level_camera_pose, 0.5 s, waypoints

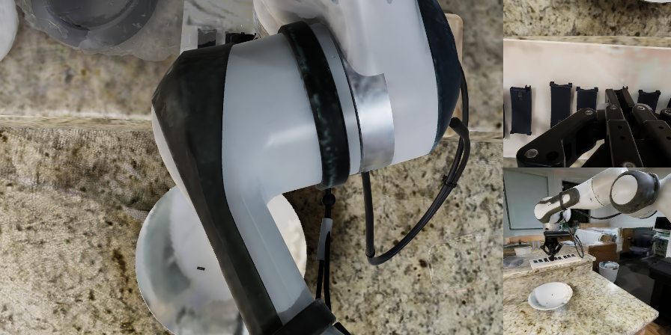R 39 656 177, 0 100 1, -100 0 3, 9. Camera 803, -1 99 12, 100 1 0
R510664294500600501400500503009

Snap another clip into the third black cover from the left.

R497658270500600500410500457016
